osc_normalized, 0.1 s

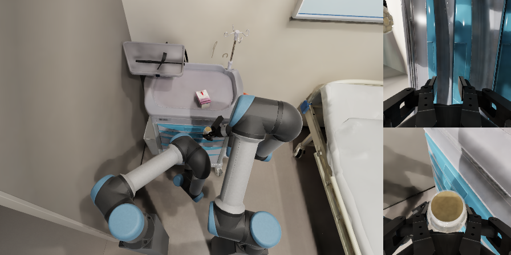R 576 -65 -49, 35 60 -72, 86 -50 0, 48. L 607 33 -224, 78 0 62, 62 -1 -78, 34. Camera -119 31 1008, 57 0 -82, 4 -100 3

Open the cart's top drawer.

[0.000, 0.000, 0.000, 0.000, 0.000, 0.000, 0.80, -0.010, 0.039, 0.038, 0.004, -0.012, -0.002, 0.20]
